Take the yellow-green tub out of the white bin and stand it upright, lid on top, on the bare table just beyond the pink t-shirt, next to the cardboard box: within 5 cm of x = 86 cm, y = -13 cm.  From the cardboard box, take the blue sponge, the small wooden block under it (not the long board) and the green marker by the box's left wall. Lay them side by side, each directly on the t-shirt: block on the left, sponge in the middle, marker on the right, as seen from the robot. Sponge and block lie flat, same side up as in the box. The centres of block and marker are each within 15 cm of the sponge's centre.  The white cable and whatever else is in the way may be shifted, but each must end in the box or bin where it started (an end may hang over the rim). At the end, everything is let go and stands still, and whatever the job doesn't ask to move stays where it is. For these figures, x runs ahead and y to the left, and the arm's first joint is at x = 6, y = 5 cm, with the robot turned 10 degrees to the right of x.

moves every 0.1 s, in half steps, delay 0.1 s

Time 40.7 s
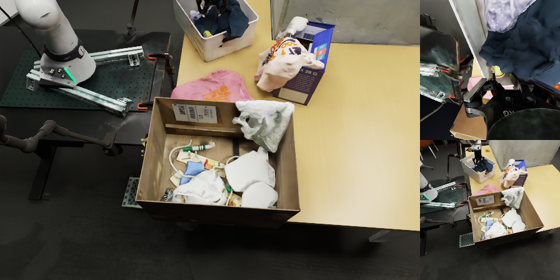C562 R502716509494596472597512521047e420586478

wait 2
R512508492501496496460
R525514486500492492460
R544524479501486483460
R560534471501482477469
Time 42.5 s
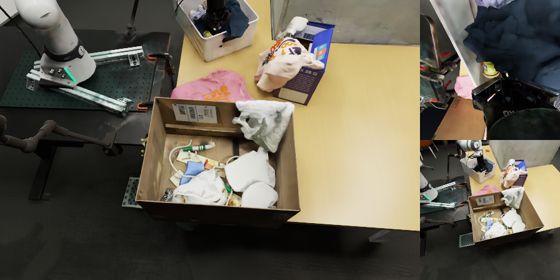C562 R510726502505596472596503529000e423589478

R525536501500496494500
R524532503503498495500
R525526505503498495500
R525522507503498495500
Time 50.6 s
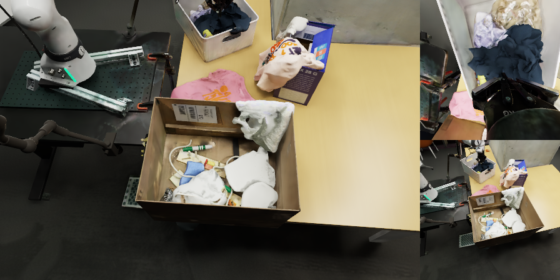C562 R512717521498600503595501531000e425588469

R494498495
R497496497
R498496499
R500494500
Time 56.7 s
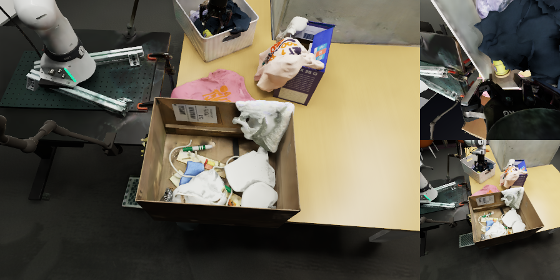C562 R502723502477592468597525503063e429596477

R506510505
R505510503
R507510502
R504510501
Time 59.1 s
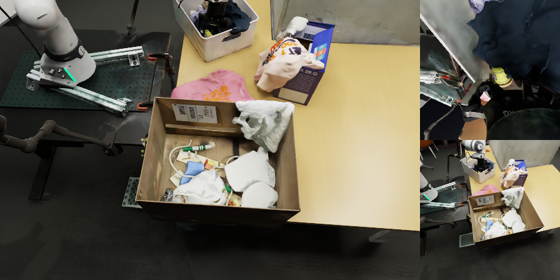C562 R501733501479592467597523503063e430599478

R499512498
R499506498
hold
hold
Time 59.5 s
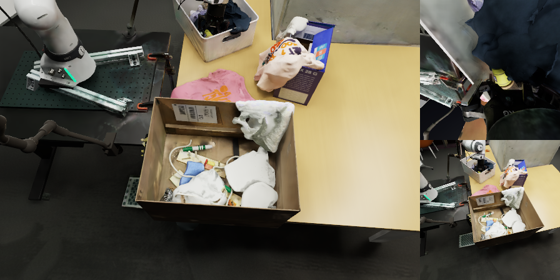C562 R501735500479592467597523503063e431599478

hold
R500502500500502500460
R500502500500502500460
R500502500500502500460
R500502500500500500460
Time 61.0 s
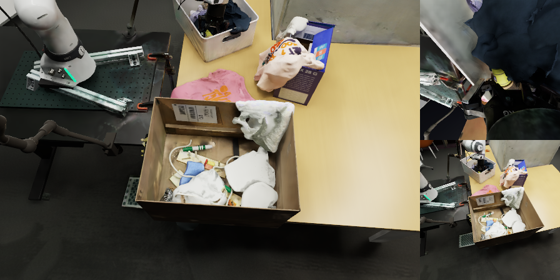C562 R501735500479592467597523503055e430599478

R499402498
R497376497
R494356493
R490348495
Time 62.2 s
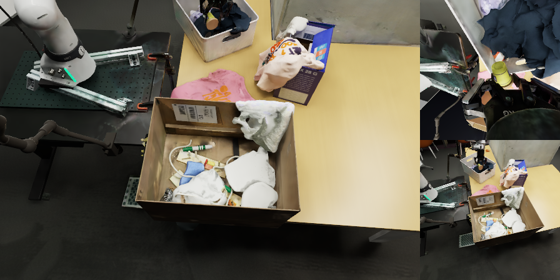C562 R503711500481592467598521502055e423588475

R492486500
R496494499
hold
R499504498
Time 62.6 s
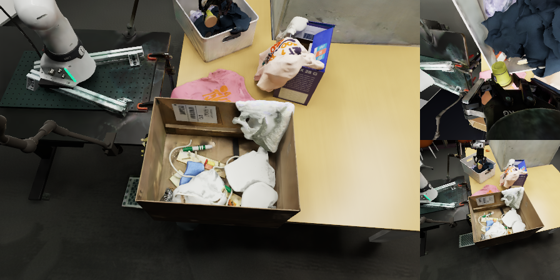C562 R502708500479592468597523503055e423587474

R502504499
R502504501
R504502501
R504502501
R504502501
R504502501
R504502501
R504502501
R513500473503490497490
R522498448505482496490
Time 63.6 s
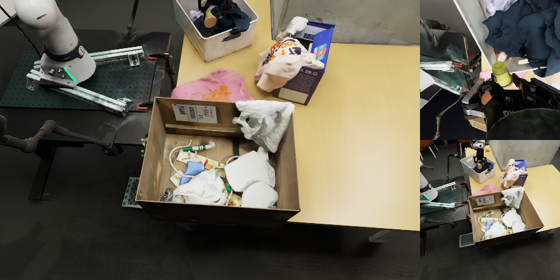C562 R501708500479592468597523503055e423586474

R530496420508474493490
R531490401508468491490
R529486393508466491490
R516484416506472492490
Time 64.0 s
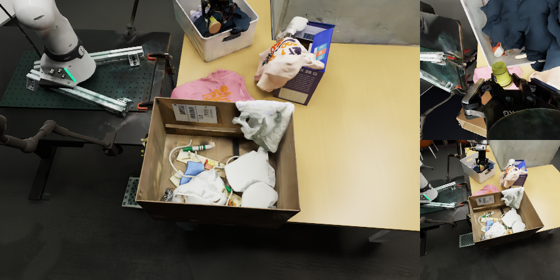C562 R507709490484594471597521515055e422585469

R513488419506470492490
R513494417506468492490
R516500407505464490490
R512500421504472493490
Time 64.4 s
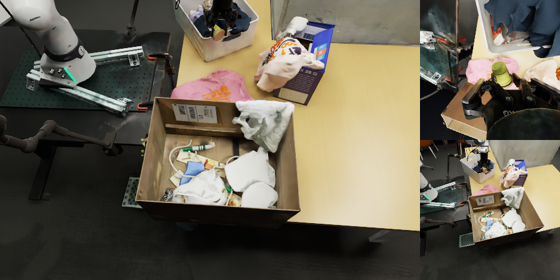C562 R510708478490596474594518529055e421581463

R511508419503470491490
R514514421503468491490
R514522414503466489490
R510518428502472491490
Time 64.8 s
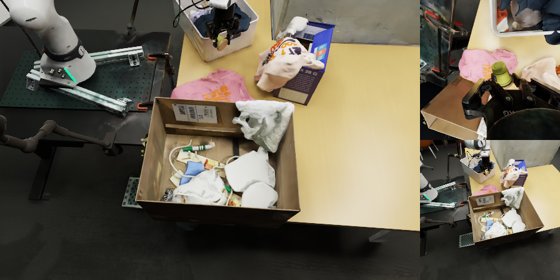C562 R513711467497597476590513542055e420579458

R509524426500472492490
R510530428502470491490
R512538423501466489490
R510534434500472492490
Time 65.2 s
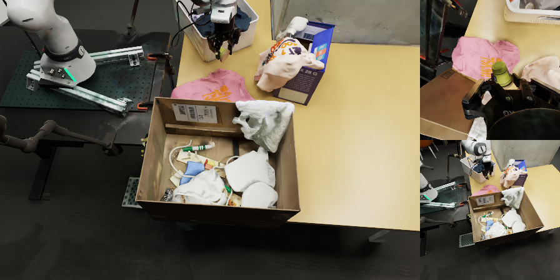C562 R516715456503598479584509554055e421580454

R513542431500472492490
R517546432502470491490
R519552425502468491490
R516546437502474491490
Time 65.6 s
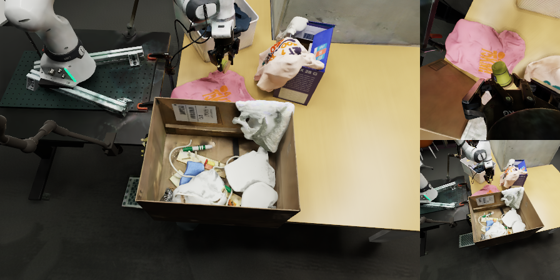C562 R517720446509598481577505564055e422581449

R518552436499472490490
R521556439497470489490
R523564437496468487490
R519556451497474489490
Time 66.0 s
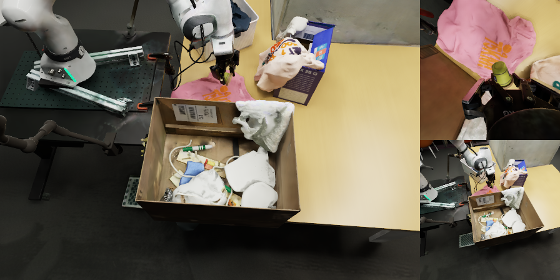C562 R520727435516597483568502573055e426585444

R523566458493476485490
R529572464488474481490
R534578467485474479490
R531568478487480483490
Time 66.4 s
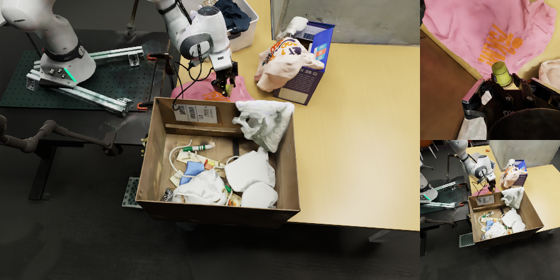C562 R521735427525595483559499581055e430591442

R530566489489486484490
R530556497490490486490
R527550498492492488490
R525544499493492490490
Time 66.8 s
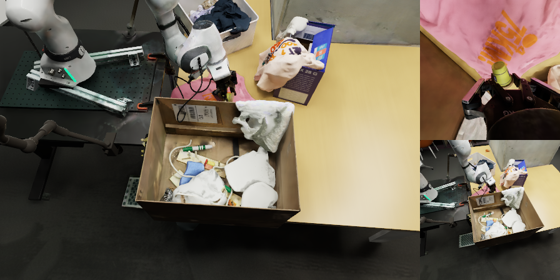C562 R523744424531593480554500584055e436599448

R522538498495492491490
R520530496495494491490
R518526497495494491490
R516524499496496493490
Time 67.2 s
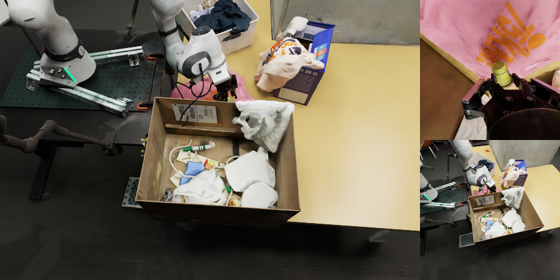C562 R525750424535592479551500586055e440605452

R515522502496496493490
R515522502496496493490
R515516500498496494490
R513512500498498494490
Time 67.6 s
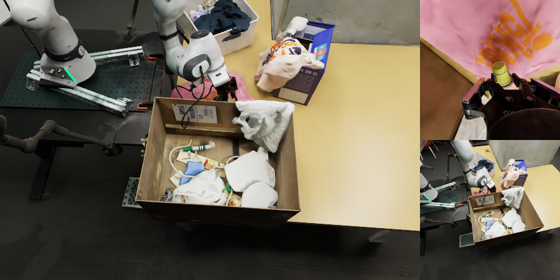C562 R525753423536591478550501587055e441609455

R513506502
R511502503
R509500503
R509500503
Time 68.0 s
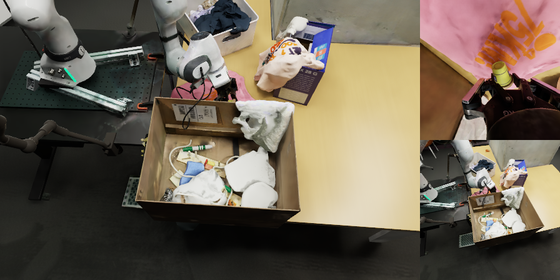C562 R526754423537590478549501587055e442611456

R507502502
R505504503
hold
hold
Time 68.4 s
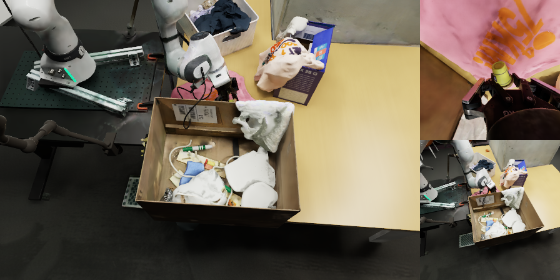C562 R527754424539590478549500587055e442612458

hold
hold
hold
R496500499503496510514
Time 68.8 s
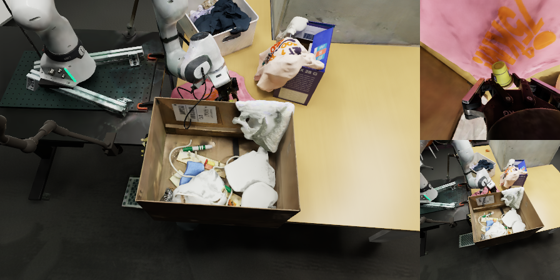C562 R527754424539589478549500587055e442612457

R494500500507494517514
R489500499511490530514
R487494498513486538508
R491480497516480541500
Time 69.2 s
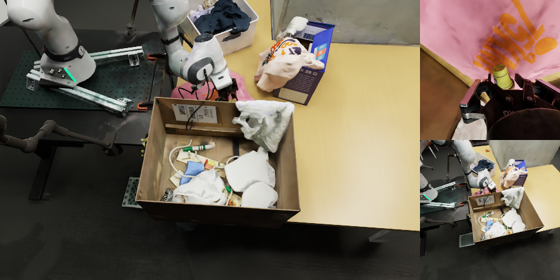C562 R525758424531593481548502588069e442611447

R491474498517478543500
R488478508518476545500
R485488519518476547500
R484496530521476548500
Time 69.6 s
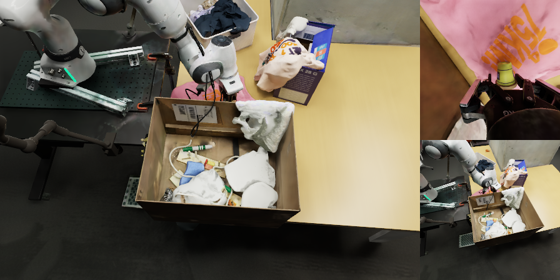C562 R524755420512599489540506591068e437609425

R485504534523476549500
R487508533525476549500
R488508531527478548500
R492508530527478548500
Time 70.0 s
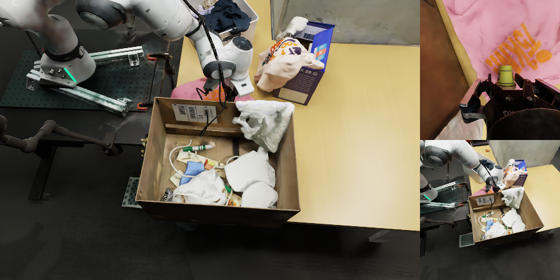C562 R521755421489599494530509595068e437614420

R493506531529478548500
R496504535529478548500
R498504536531478547500
R506502540527482534500
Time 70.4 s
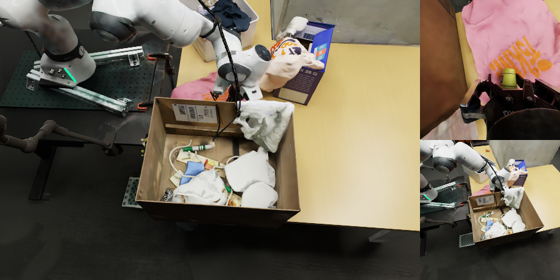C562 R517755420466594500521508598068e440625420

R510502541523488520500
R510500541517492509500
R507494538516494506500
R504486534516494506500
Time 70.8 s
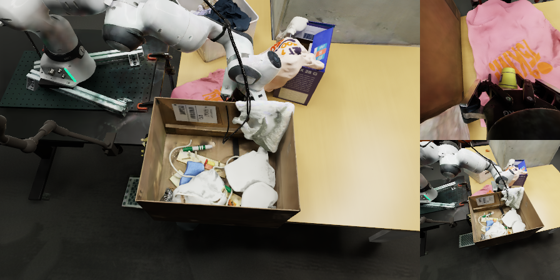C562 R518758420457590501516506598068e443636424

R504482534516494506500
R502486529514496504500
R502492520509496502500
R499500511
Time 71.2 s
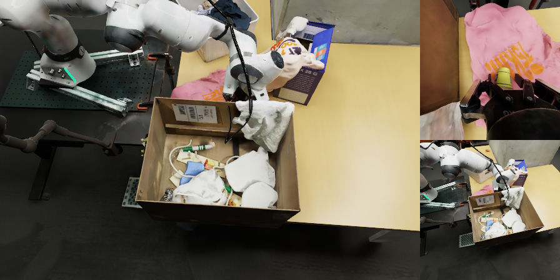C562 R519756424455589506515501599068e443637425

R497502505
hold
hold
hold
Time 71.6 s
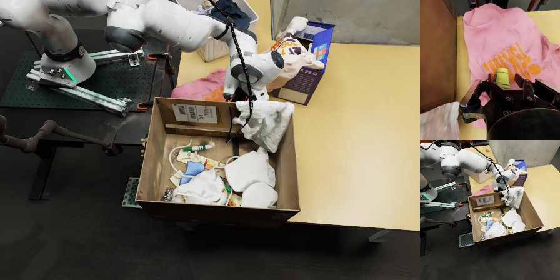C562 R519756425455589507514499599068e444638425

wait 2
R494498495498514501500
R489498493498528501500
R489498491498528499500
R491498490498520499500
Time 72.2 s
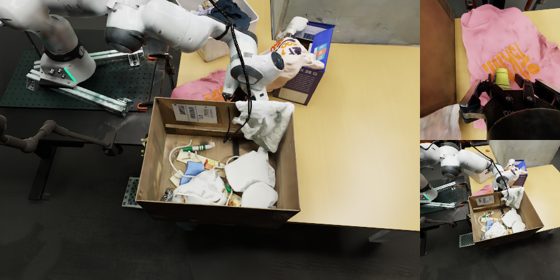C562 R518756425455589510519499598068e443638425

R492498494498512499500
R494496500498508499500
R497496503498506499500
R497496503498504499500
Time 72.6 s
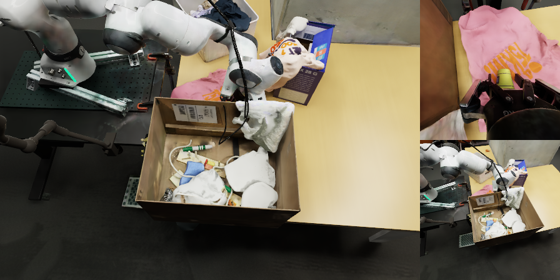C562 R518756424455589512524499597068e443638423

R494496502
R494496500
R493496498
R495498497
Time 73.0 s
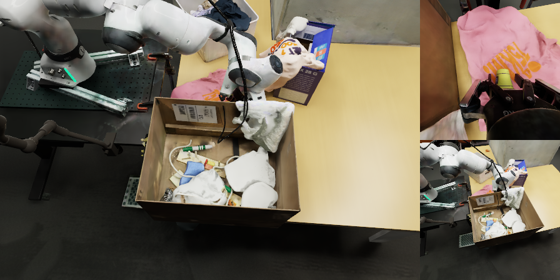C562 R518756424456589512526499597068e443636423

hold
hold
hold
hold
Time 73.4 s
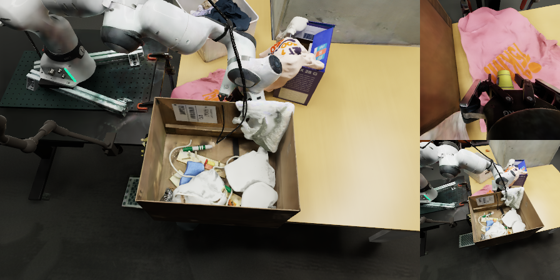C562 R517755424456589512526500597068e442635422

hold
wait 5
R502502499498500499460
R502502499498500499460
R502502499498500501460
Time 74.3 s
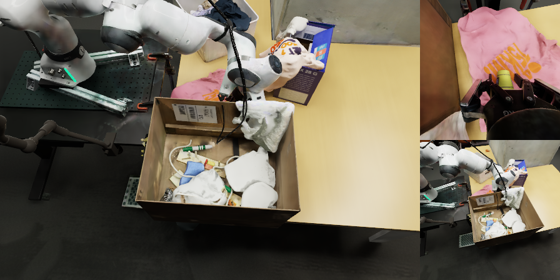C562 R517755424456589512526499597061e442635422

R500502500498500501460
R498502501498500501460
R498502501498500501460
R499502498498500501460
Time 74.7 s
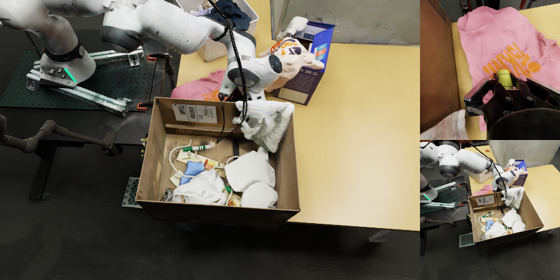C562 R517755424456589512526499597042e442635422

R499502498500500500460
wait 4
R501480498497500490490
R505460496495500483490
R513446494491496469490
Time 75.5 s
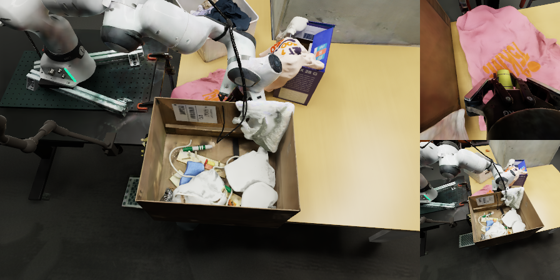C562 R518755424458590512526499597042e442633422

R516434491490490459490
R519442492489484455490
R517452495489482455490
R518466497489480455490
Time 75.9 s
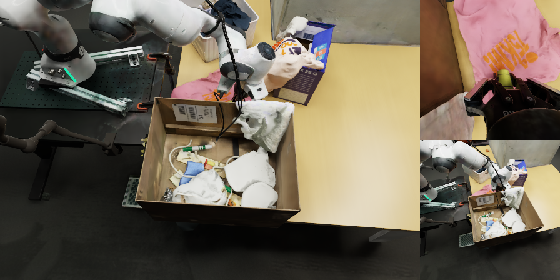C562 R526750422478597506522499598042e439622419

R520476498491478455490
R524482495491478455490
R527482492489478455490
R532482488489480455490
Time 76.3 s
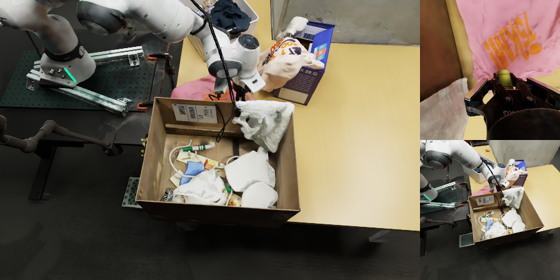C562 R533749422503600500511500599042e436614417

R534480490488480453490
R541480490486480454490
R547482490484482453490
R556484492482486453490
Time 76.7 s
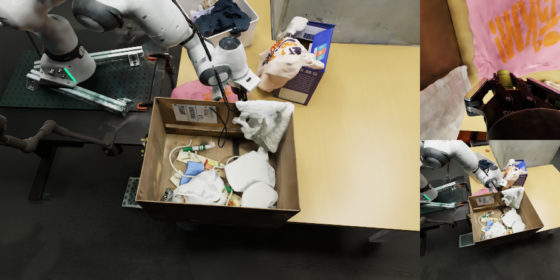C562 R540749420528596496501503600041e436613419

R567486493480488454490
R576490496479490452490
R589496498479490452490
R601502501476490449490e550642688
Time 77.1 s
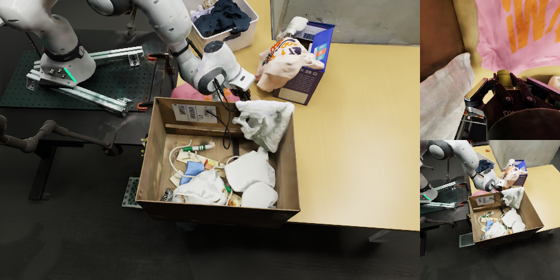C562 R547747417549587489499513599041e441616433

R607508503476490447490e535672667
R587514512482490460490
R568532511494494466490
R557536493503502468490
